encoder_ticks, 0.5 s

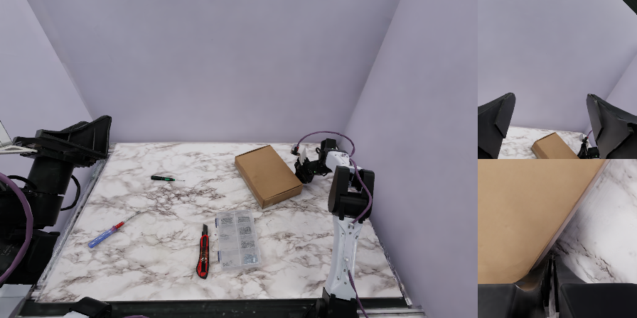R joints -11 142 114 -43 -46 -62, 533 -314 19, 36 67 -65, 86 -51 -6, 0. L joints -17 42 59 13 -7 -28, 258 234 522, 86 -14 48, -38 -80 46, 80. Camera -126 -44 816, 70 -3 -71, -2 -100 2
1917,3659,3342,1559,1520,1347,0,1855,2525,2719,2194,1973,1728,80

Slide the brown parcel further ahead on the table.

2004,3573,3222,1706,1572,1479,0,1855,2525,2719,2194,1973,1728,80
